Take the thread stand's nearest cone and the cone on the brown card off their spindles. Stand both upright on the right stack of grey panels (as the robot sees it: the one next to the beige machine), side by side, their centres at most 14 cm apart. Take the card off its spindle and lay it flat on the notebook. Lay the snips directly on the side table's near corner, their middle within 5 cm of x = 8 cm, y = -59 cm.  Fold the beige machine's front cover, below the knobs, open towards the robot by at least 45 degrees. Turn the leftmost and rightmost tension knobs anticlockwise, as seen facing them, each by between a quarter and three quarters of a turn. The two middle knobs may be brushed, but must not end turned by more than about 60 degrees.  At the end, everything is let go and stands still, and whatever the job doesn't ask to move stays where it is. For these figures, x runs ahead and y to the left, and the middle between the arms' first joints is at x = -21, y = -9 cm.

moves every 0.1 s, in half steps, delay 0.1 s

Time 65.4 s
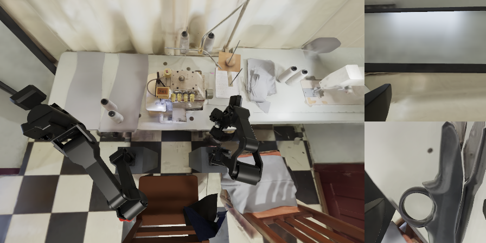C575 R564703300492599506559500580072 L386616299417511554501402521071

R501506498
R500506500500500500462
R501504498500500500462
R500502496500500500475
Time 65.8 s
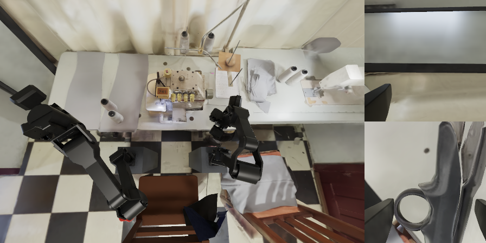C575 R564703300492599507559499581044 L386616299417511554501402521071

R500504496497500501491
R501504498498500499492
R499502497498500499492
R500504496498502499492
